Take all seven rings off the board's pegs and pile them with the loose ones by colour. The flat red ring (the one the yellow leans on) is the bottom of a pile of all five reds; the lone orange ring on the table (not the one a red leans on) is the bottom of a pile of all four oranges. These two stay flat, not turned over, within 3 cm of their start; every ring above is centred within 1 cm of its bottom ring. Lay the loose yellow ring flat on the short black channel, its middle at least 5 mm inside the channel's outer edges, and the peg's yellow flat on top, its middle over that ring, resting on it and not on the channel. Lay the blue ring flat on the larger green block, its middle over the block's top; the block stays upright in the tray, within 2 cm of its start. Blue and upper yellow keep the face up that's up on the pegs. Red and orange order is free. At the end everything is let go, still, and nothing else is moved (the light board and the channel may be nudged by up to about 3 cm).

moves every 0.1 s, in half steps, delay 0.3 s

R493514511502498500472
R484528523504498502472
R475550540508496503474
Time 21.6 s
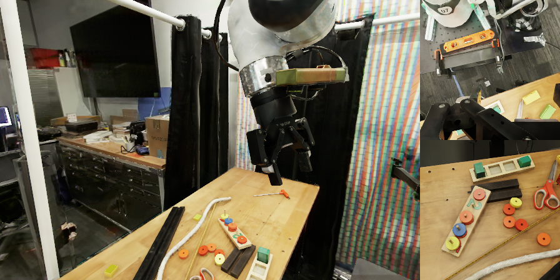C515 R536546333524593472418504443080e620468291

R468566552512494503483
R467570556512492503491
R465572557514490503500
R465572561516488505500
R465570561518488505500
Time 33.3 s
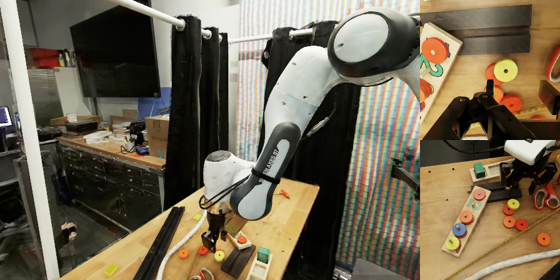C515 R501635395500599515437512423052e573489351

R502496502
hold
hold
hold
hold
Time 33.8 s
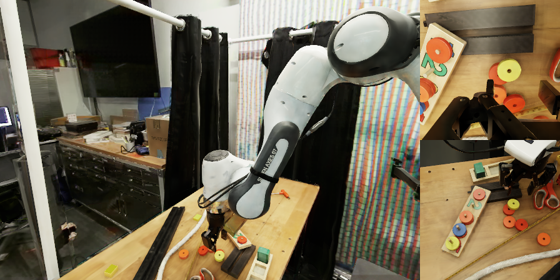C515 R501635396502599516437513423052e573489351

R502514500500498502500
R504528502
R504544504502498504500
R502556504500500506500
R496558504499500508500
R494548502497500508500
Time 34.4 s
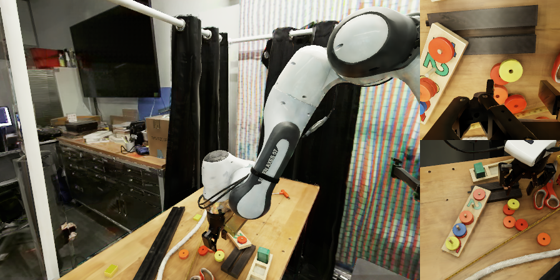C515 R502636397503599517438515423052e572489351

R490540503498498506500
R488534505498498506500
R486532505
R488534505500500506500
R488530505
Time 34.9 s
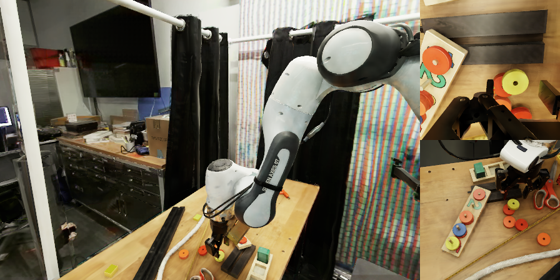C515 R504642397502599517438514423052e570493353

R488532503
R488532503
R490528503
R490522503
R490518503
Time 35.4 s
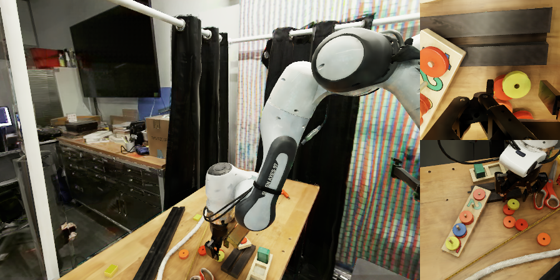C515 R503645398502599517437514423052e569495354

R490516501
R490516501
R490516501
R492514499
R496510500
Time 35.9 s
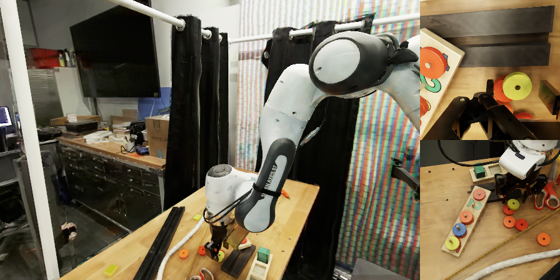C515 R503646398501599517437514423052e568496355

R498506500
hold
hold
hold
hold
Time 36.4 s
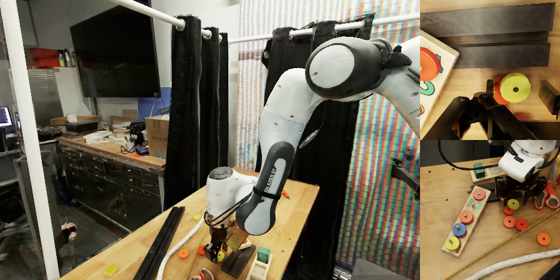C515 R502649398499599516437512423052e567497356

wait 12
R502496500500500500460
R502498500500500500460
R502498500500500500460
R502498500500500500460
R502498498500500500464
R502500498500500500464
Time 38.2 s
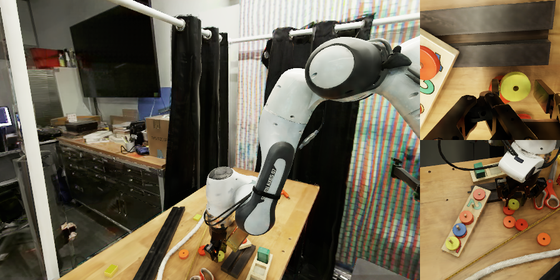C515 R502648398499599517437512423035e567497356

R502500498500500500464
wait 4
R498482502
R498464506
R517436493490492497490
R536416479480484496490
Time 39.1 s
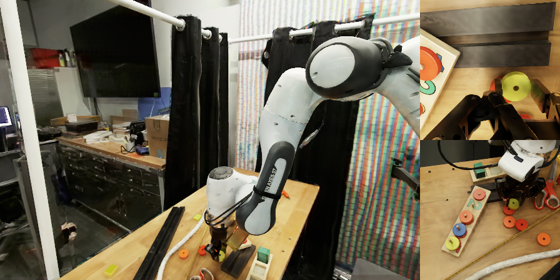C515 R502648398499599517437512423035e568497356

R551428468476480494490
R555448466478480496490
R551472464482484497490
R537488463484486497490
R527494466486490497490
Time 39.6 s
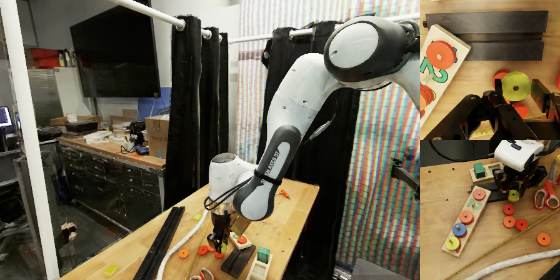C515 R507637397499599510443508418035e576490355

R516494473488492499490
R512492479490494499490
R511490483490494499490
R511490483490494499490
R511490485490496499490
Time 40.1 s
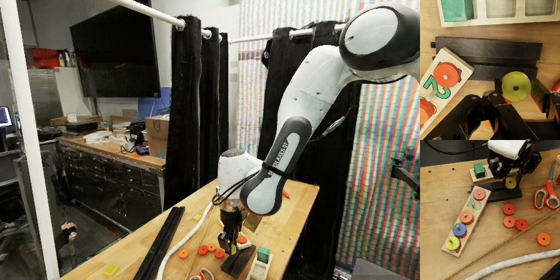C515 R512636392500600505448504415035e581487354

R509490489492496499490
R503490490494496500490
R498490494
R496490494
R496490496
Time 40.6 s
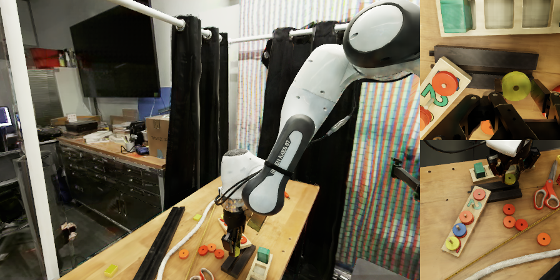C515 R515636390501600502449502414035e583486354

R496492496
R496492498
R498494500
hold
hold
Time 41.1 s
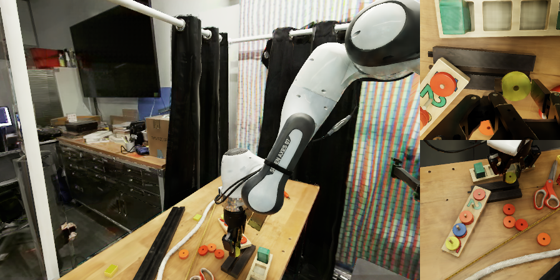C515 R515635389501600501450501413035e583486353

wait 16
R498518502
R498534502
R498534502
R498540504
R495540508
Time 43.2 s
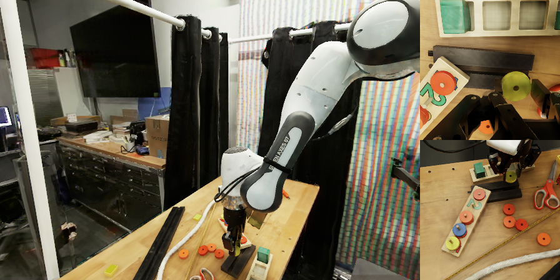C515 R515635389501600500450500413035e584486354

R493540509
R493536509
R493534508
R493532508
R493530508
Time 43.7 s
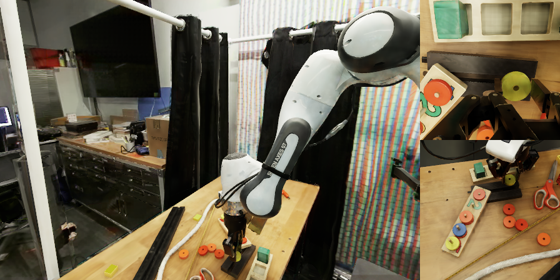C515 R515640389502600498451499413035e582488356

R493528508
R494526506
R494520506
R494516506
R495512508
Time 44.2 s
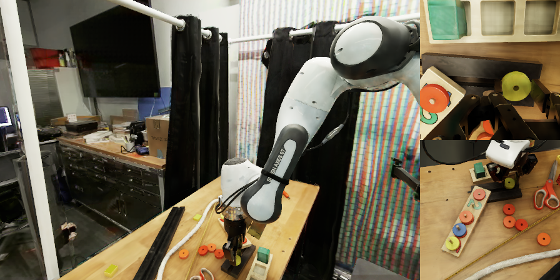C515 R515644389502600498450499413035e580491358

R495510508
R495510508
R496510506
R498510504
R498506502
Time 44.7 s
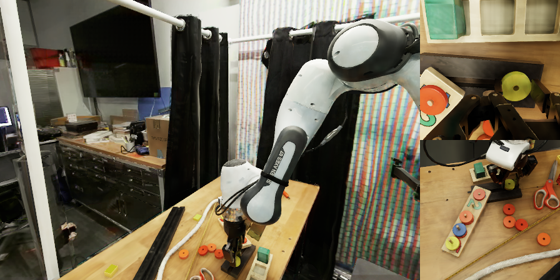C515 R515645389502600498450499413035e579492359

hold
hold
hold
hold
hold
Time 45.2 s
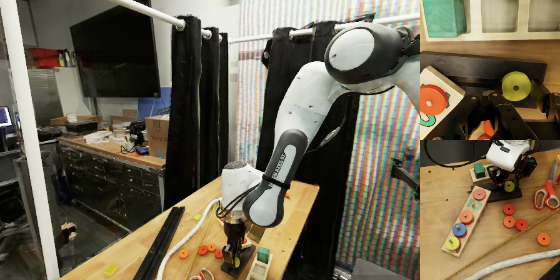C515 R515647390501600500450500413035e579493359

hold
R502498498500500500517
R502498498500500500517
R502500498500500500517
R502500498500500500512
hold
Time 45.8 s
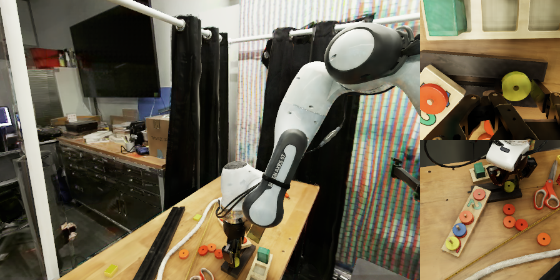C515 R514646390501600500450500413040e579493359

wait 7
R500480500
R500462500
R479438510502494496500
R461418517503488490500
R440430527503480482500
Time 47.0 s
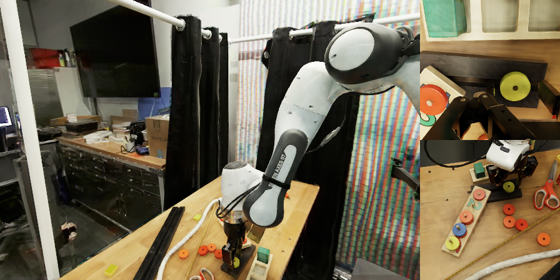C515 R514646390501600500450501413052e578492358

R423450536504474478500
R427474532502476480500
R421494532500474478500
R421510534498474478500
R427516538498474480500
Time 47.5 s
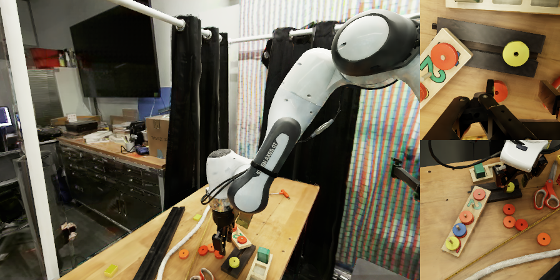C515 R506636395507600506459508409052e577490355

R433520539499478482500
R445518538499482484500
R453516532499486488500
R462512529497488490500
R468510524497488490500
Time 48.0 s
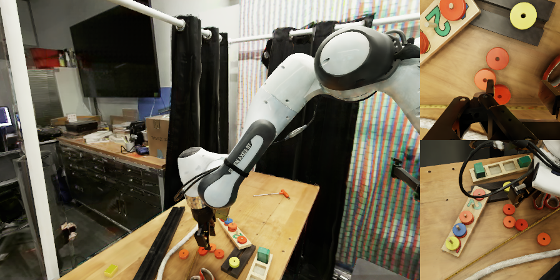C515 R493635399518598511474515405052e568497356

R476508520497490492500
R479508516497492492500
R481506515497494492500
R481506515497494492500
R481506515496494494500
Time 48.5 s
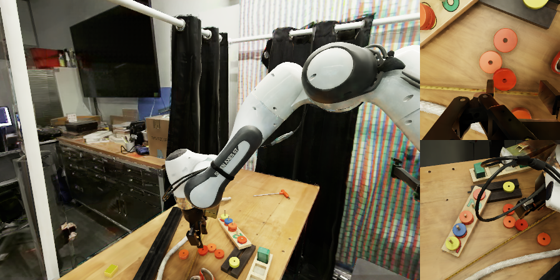C515 R487636402521597512479517404052e563503357

R487506513496494494500
R493506509496494496500
R497506508496496496500
R500506506496496496500
R500504506496496496500
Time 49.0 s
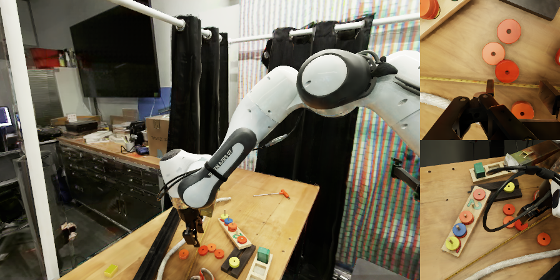C515 R484636404522597513481517403052e561505358

R500504506496496496500
R498504504
R498504502
R498504498
R498502496
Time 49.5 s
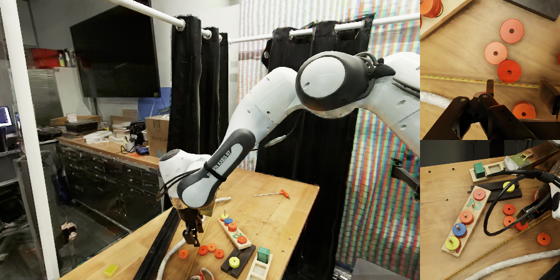C515 R484636405523596513483517403052e561506358

R498500496
R500498496
R500496496
R500498496
R500498496
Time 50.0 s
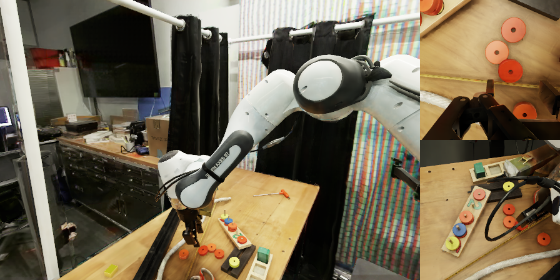C515 R484637405524596513483517403052e560507358

R500498496
R502498496
R502498498
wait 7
R504512500
R508528503
R512542505
R511554507
R509556509
R503548510
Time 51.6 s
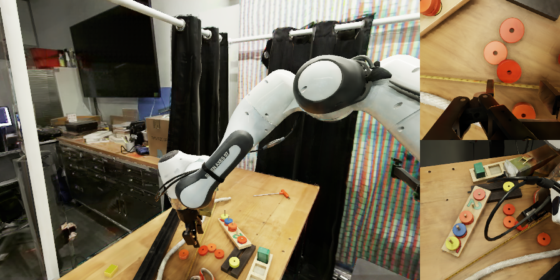C515 R484637405524596512483516403052e560507359

R499542510
R497536512
R495532512
R495534514506498502500
R495530514506498502500
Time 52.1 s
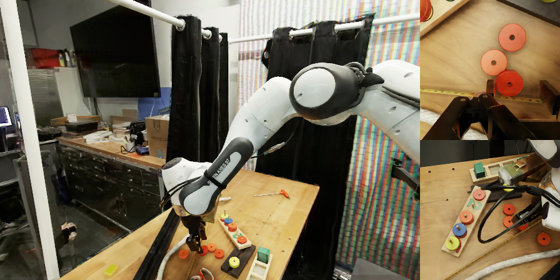C515 R487644405525596510482514403052e560510360

R495530514506498502500
R493532513506498502500
R493528513506498502500
R491524515506498502500
R489520515508498503500
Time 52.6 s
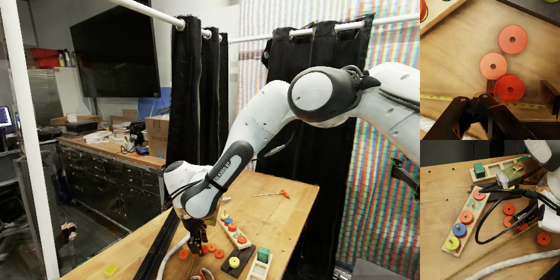C515 R488647405525596509482514403052e559511361

R489516515508498503500
R489516515508498503500
R489516515506498502500
R489516511506498502500
R491512507
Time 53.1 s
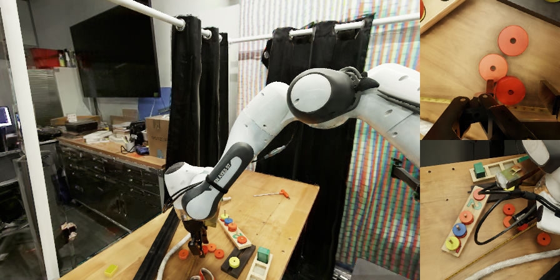C515 R488648405525596509482514403052e559512361

R494506504
hold
hold
hold
R504498500
